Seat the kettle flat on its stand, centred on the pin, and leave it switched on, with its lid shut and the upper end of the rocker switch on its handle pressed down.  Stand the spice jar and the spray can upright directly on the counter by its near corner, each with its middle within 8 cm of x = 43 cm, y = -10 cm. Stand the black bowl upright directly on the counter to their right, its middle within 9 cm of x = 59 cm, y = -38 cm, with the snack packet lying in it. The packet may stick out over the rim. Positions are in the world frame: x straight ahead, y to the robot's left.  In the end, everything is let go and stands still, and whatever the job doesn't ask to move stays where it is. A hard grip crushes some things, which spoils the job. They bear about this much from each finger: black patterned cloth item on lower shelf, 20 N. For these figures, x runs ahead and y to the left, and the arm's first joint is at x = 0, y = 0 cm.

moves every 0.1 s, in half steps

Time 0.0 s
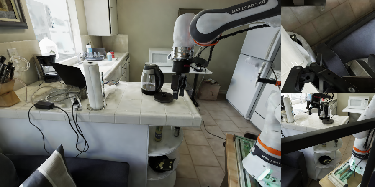C525 R544571388495596472446474420086e655487359

R502508501504492495500
R501516503509484491500
R504534506519468481500
R506546508526454473500
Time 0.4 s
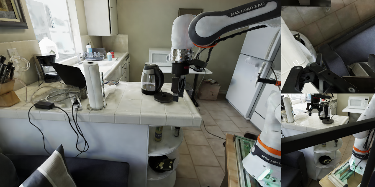C525 R544573388499597476449479416086e653487359

R505558510531442464500
R504564514533436458500
R503566518534432454500
R502566520536430455500
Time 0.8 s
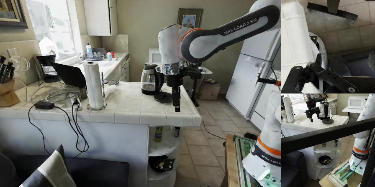C525 R546584390524597499479505402086e642487361

R502566520536430455500
R502564520536430455500
R502564520536430455500
R502566520537432453500
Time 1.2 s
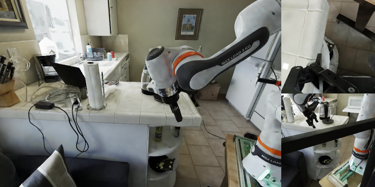C525 R546595392539587529516525405086e629489363

R502572520537432453500
R504578520537432453500
R506590521537432453500
R508596520537432453500
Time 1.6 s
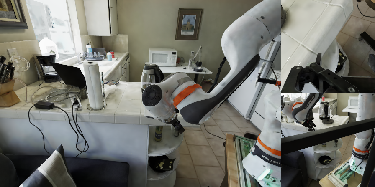C525 R546608394541569559553534422086e616494363

R508610520539430454500
R508622520539430454500
R507634517540432456500
R505644516539434458500
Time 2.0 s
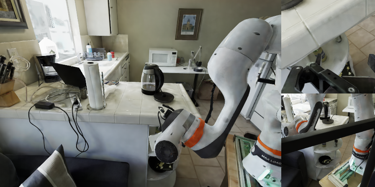C525 R547627396529548583584530454086e601503361

R503648516541434459500
R501650517542434461500
R497652527542434461500
R494654536542434461500
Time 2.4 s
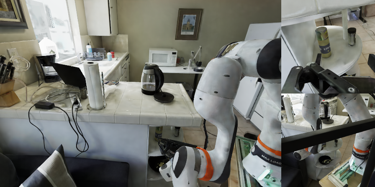C525 R548650398505527596598515491086e583520357

R482638572538444468500
R473622605532452475500
R464588640522470486500
R459558661513484494500
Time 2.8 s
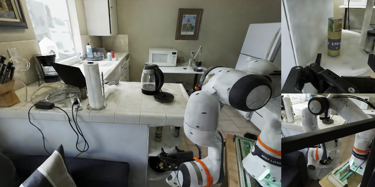C525 R546667410485514598599501515087e573539354

R459536659504494499500
R463526650
R472520615
R481516582
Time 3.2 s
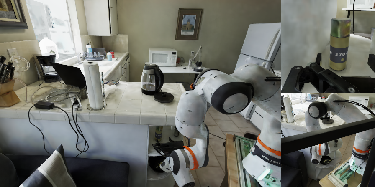C525 R541671435483511598599500517087e570546363

R488514542
R492510516
R495508503
R496506501
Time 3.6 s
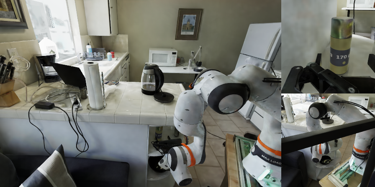C525 R540672439483511598599501517087e570547365

R496504501
R497504501
hold
hold
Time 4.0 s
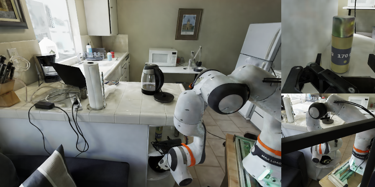C525 R539673438482512598598501518087e570547365

hold
hold
hold
hold
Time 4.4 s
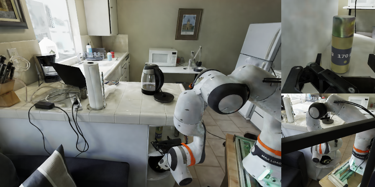C525 R539673439482512598598500518087e570547365

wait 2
R501504517501500498491
R499510535500500500491
R495518559500500500493
R490526579
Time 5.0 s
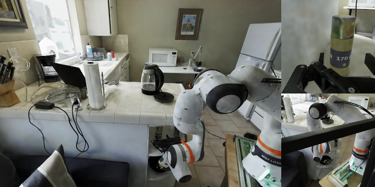C525 R540674444482513598598499518078e570548367

R485528582
R482530578
R481526563
R481524551
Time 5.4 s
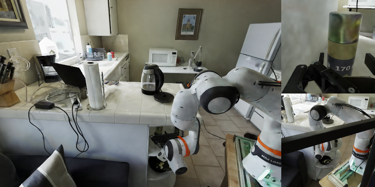C525 R539676456482513598598499518078e569551373

R484518530
R485514514
R486508504
R488506498
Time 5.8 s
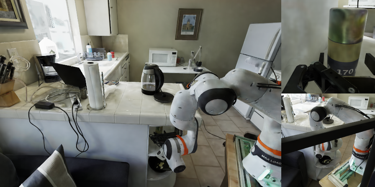C525 R538678459482513598598500518078e569553374

R490504499502500501460
R490504499502500501460
R492504499502500501460
R494502498502500501460
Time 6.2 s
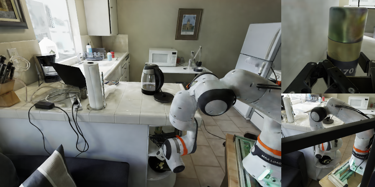C525 R537678459482512598598500518054e569554374

R499502497500500500460
R501502498500502500460
R501502496500502500460
hold
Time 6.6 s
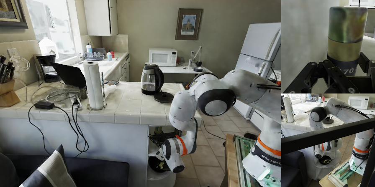C525 R537678459482512598598500518053e569554374

hold
R503502497
R503502497
R503502497
R503502497
R503502497
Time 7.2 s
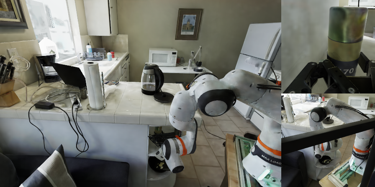C525 R537678459483512598598500517053e569554374

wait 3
R504486487
R506472477
R512468445
R518462420
